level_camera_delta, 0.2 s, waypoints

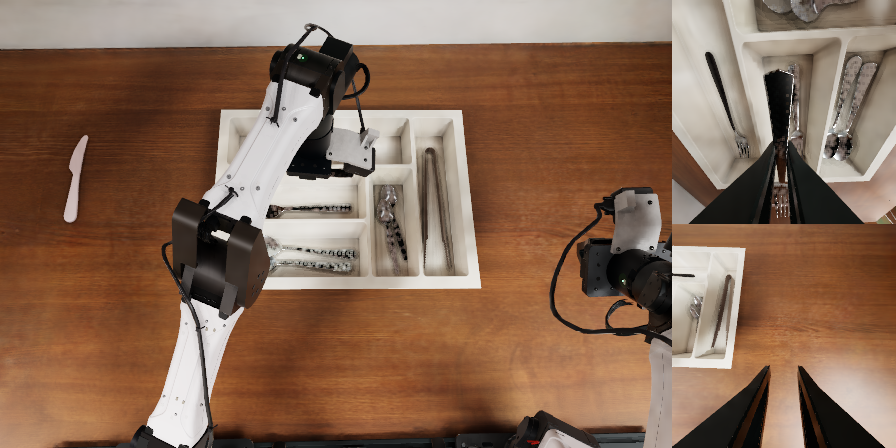R 359 703 241, -2 82 57, 100 0 4, 29. L -36 788 403, -6 100 -2, -4 -2 -100, 12. Camera 886, 1 93 37, 100 -1 0

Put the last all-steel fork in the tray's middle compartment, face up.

R500500500500500500501 L500500500500500500488
